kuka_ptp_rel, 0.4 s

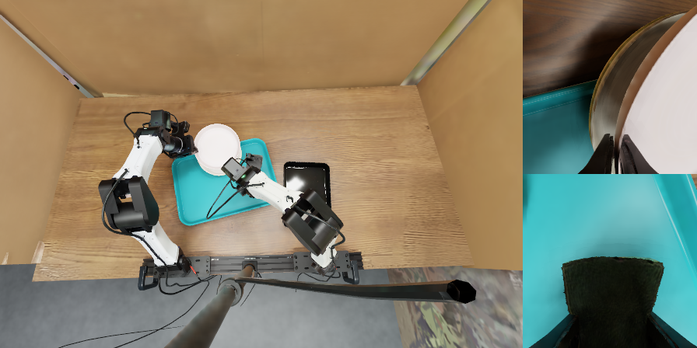R joints 45 108 69 -39 18 54, 312 -14 50, 37 -6 -93, -16 -99 0, 39. L joints 4 115 86 -48 21 -6, 430 214 90, 23 -36 -90, 5 -92 38, 3. Camera 23 -49 940, 33 0 -94, -3 -100 -2

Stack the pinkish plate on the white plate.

R: PTP_REL {A1 -0.07, A2 1.46, A3 -1.39, A4 2.71, A5 -0.11, A6 -0.04}
R: GRIP(28.0)
L: PTP_REL {A1 -0.01, A2 0.30, A3 -0.30, A4 0.41, A5 -0.10, A6 0.01}
L: GRIP(0.0)
